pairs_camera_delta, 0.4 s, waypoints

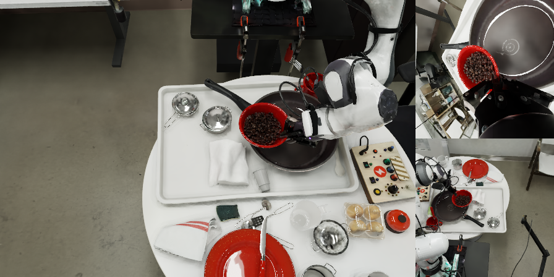R 239 -7 962, -43 18 89, 74 63 23, 7. Camera 980, -1 -46 -89

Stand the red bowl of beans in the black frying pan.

position x=+67 y=-19 z=+9 rotation rx=+1.6 ry=+1.9 rz=+0.7 grip=-7
